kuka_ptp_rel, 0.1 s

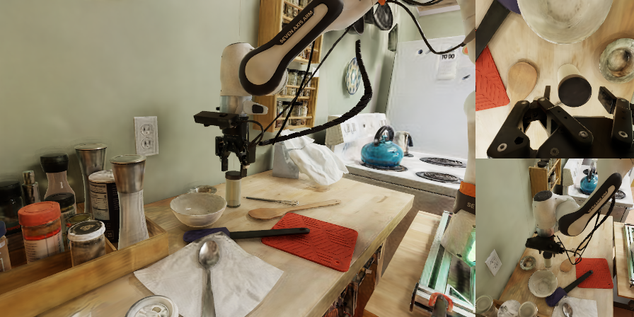R joints 22 18 3 -116 -1 135 117, 541 252 104, -1 0 -100, 100 -4 -1, 75. Camera 54 763 317, 66 -71 -23, -73 -69 4

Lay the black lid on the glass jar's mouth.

PTP_REL {A1 0.00, A2 -0.72, A3 0.02, A4 0.25, A5 0.07, A6 -1.00, A7 -0.03}
GRIP(74.4)
